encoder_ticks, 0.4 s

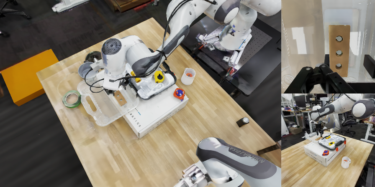R joints -12 61 3 -50 -5 112 -92, 783 -149 166, 1 -4 -100, -99 14 -2, 63. Camera 1001 268 1027, -30 -34 -89, -75 66 0
1913,2744,2085,1479,1993,3326,1003,63

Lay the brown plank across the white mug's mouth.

1902,2756,2102,1493,2003,3324,977,62
